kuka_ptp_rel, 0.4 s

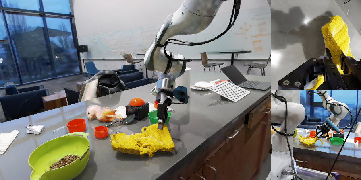R joints 11 18 -27 -123 38 100 -66, 436 10 66, -33 60 -73, -34 64 69, 18. Camera 25 483 404, 74 -62 -26, -65 -75 -6

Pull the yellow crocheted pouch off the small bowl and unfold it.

PTP_REL {A1 -0.17, A2 0.14, A3 0.03, A4 0.03, A5 0.24, A6 -0.13, A7 -0.01}
GRIP(0.2)
